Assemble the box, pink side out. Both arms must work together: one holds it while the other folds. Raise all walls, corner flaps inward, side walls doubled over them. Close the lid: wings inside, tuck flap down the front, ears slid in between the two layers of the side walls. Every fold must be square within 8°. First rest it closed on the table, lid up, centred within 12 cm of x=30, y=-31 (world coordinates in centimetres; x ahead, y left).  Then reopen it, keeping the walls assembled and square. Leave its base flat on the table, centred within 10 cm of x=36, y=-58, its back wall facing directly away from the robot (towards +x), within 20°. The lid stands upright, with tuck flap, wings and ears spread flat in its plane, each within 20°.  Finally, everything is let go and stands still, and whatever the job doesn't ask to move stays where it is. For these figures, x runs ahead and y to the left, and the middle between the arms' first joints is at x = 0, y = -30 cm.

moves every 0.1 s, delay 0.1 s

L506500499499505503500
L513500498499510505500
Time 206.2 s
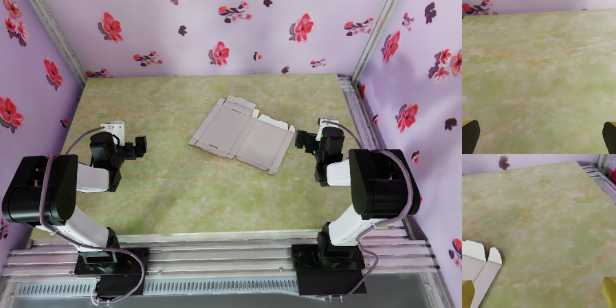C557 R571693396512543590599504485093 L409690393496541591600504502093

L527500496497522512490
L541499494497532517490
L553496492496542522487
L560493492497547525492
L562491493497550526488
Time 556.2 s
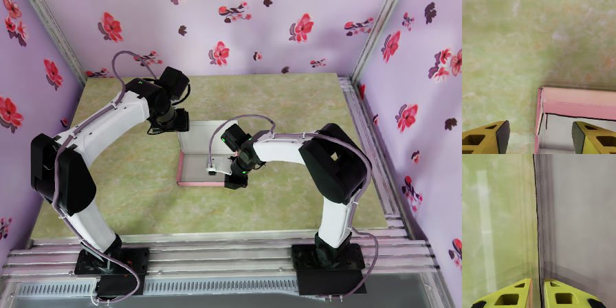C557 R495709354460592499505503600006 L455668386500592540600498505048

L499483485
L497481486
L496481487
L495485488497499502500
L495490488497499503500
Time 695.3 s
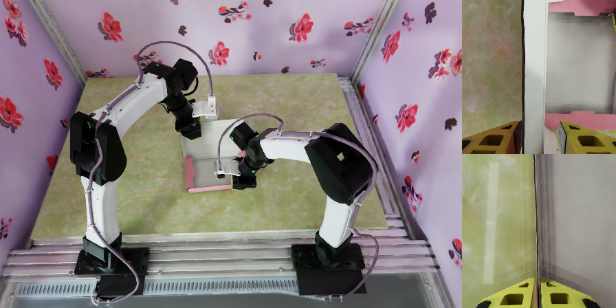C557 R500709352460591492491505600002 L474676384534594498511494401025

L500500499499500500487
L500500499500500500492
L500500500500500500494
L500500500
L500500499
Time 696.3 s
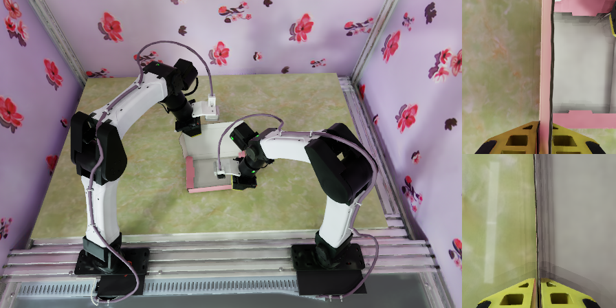C557 R500709352460591492491505600002 L474676384534594497511492401002

hold
hold
hold
hold
hold
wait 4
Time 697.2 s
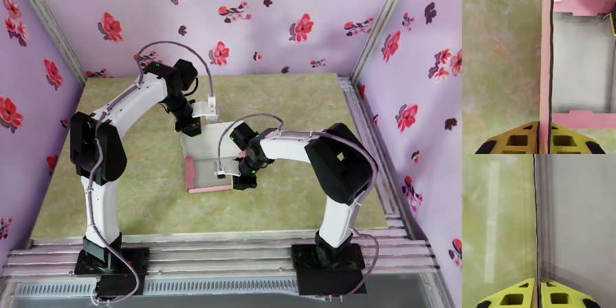C557 R500709352460591492491505600002 L474676384534594497511493401002

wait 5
L500500499500500500514
L500500499500500500505
L500500499
L502496501502502500500
L502496501502503500508
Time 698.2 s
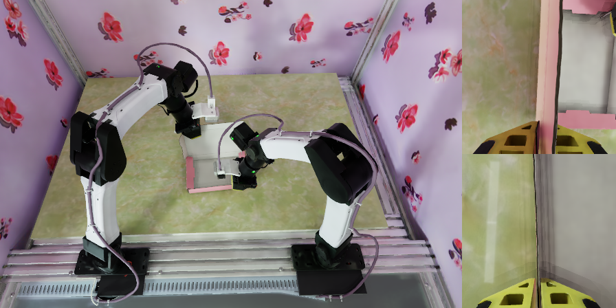C557 R501709352460591492491505600002 L474677383533594496514490401003

L502496501502503499508
L502496500502502499510
L502496500502503500506
L501496499502503500505
L499496499502502500500
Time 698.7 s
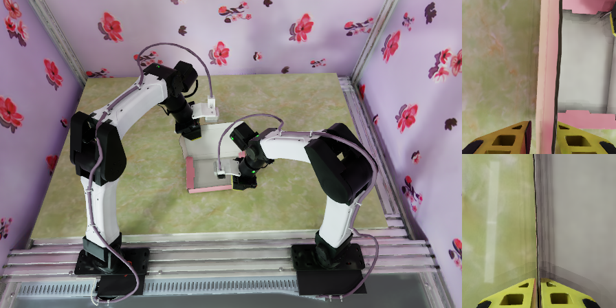C557 R501709352460591492491505600002 L474677383533594496514490401015

L495497499502502499500
L491497499502502500500
L487497499502502499500
L486496501503502499500
L483497502503502499500
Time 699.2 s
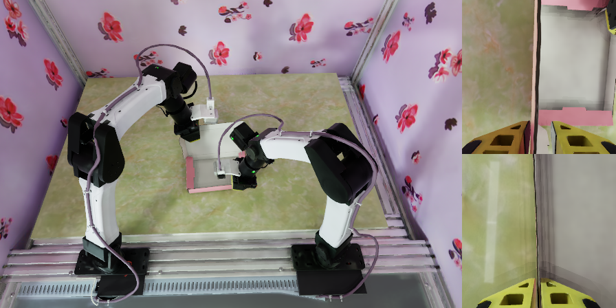C557 R501709352460591492491505600002 L471677381533594495513490401017

L484497503503502499500
L485497502503502499500
L486497502503502499500
L485498502503503499500
L485497502503503498500
